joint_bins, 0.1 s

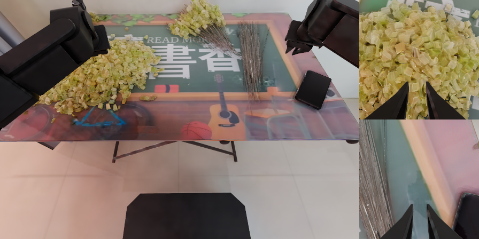R joints -63 40 65 -69 -70 -48 68, 705 -366 72, 32 -14 -94, -39 -92 0, 19. L joints 54 -38 -57 89 53 55 -68, 682 289 94, 53 12 -84, 25 -97 2, 25. Torso joints 120. Base. Camera 220 25 441, 50 0 -87, -1 -100 -1

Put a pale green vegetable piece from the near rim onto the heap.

128 128 128 128 128 128 128 51 126 123 126 139 126 135 122 64 128 128 128 128
